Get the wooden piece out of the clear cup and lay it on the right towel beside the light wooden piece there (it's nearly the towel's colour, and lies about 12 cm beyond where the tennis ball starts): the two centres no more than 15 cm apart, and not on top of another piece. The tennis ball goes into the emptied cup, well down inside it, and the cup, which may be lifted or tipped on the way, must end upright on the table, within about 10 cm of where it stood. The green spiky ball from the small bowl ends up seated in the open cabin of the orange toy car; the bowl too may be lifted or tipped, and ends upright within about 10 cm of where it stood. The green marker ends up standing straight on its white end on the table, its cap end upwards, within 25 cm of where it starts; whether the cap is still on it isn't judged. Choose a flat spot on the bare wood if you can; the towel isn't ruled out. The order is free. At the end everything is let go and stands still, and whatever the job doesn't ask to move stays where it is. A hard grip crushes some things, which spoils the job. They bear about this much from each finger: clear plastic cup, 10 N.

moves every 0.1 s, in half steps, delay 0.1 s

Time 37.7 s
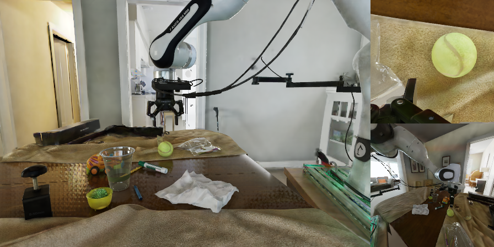C510 R478541460500600500406500467088e564426394

R496502502
R496502502
R496502502
R496502502
R496502502
R496502502
R496502502
R496502502
R496502502
R496502502
R496502502
R496502502
R496508502
R497514500
R498530499500500500492
R498544499500500500492
R498560496500500500494
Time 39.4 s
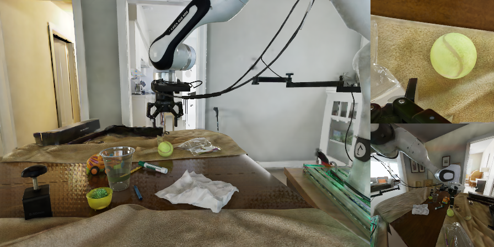C510 R477542460500600500405500468086e563427394

R499568494
R498556493
R498550493
R498540493
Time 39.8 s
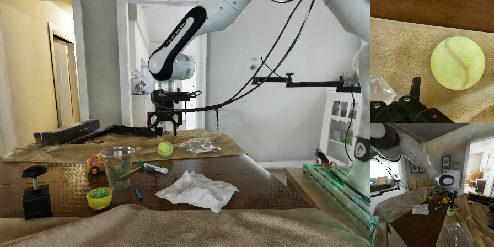C510 R477551460501600500405501468080e560430395

R499534494
R499528494
R499524494
R499522494
